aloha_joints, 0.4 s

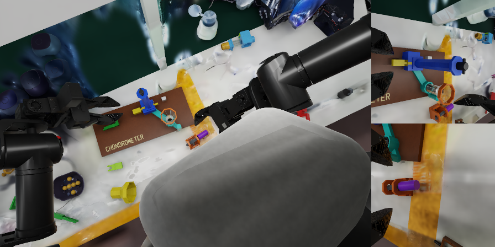R joints 83 -133 -45 -129 129 -26 -8, 245 -60 70, -9 49 -86, -98 -18 0, 70. L joints -10 36 -11 -102 -10 20 -85, 406 169 114, 0 -70 -71, -100 -1 1, 27. Camera 145 34 873, 19 -7 -98, -34 -94 0
[-0.174, 0.632, -0.184, -1.781, -0.173, 0.345, -1.480, 0.29, 1.440, -2.321, -0.784, -2.251, 2.253, -0.453, -0.145, 0.76]

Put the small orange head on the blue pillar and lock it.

[-0.174, 0.632, -0.184, -1.781, -0.173, 0.345, -1.480, 0.31, 1.452, -2.331, -0.784, -2.244, 2.254, -0.451, -0.136, 0.75]
